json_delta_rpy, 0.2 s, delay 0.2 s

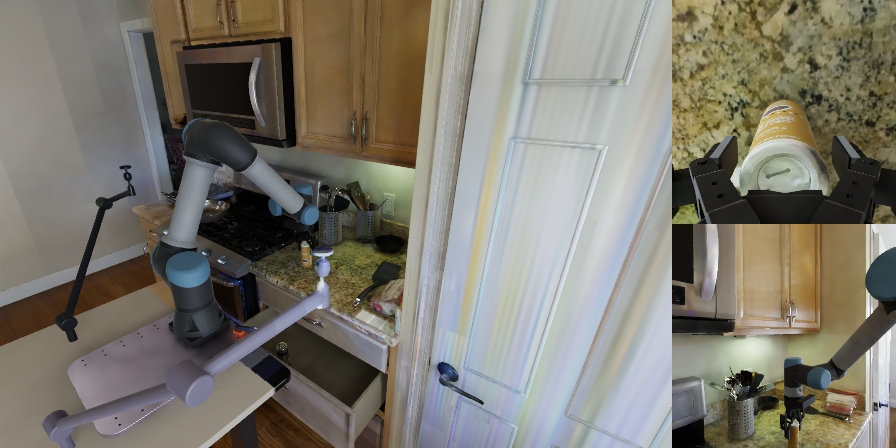R 557 54 77, 1 0 -100, 0 100 0, 68. Camera -402 -888 790, 71 57 -40, 63 -78 0

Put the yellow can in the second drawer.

{"arm": {"position": {"x": -0.4, "y": -0.2, "z": 0.3}, "grip": 0.30}}
